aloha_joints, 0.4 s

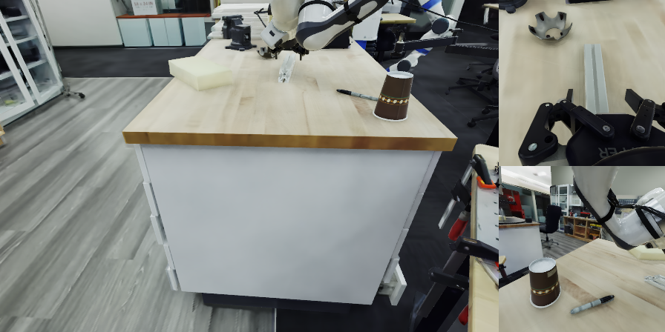R joints -37 63 29 -61 -82 130 -88, 792 -389 51, 26 -66 -71, -93 -36 -1, 88. Camera 276 635 332, 47 -67 -57, -83 -56 -2
[-0.641, 1.101, 0.510, -1.066, -1.433, 2.261, -1.531, 1.00]

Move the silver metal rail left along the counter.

[-0.639, 1.109, 0.507, -1.062, -1.436, 2.257, -1.526, 1.00]
